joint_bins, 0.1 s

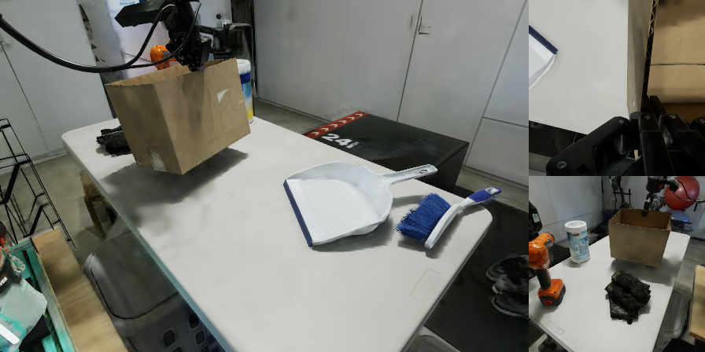R joints 15 -17 -7 -127 -11 123 0, 520 38 259, 21 -9 -97, -19 97 -13, 5. Camera 144 -595 438, 56 63 -54, 73 -68 -3

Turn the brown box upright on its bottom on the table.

127 131 122 126 134 132 119 1
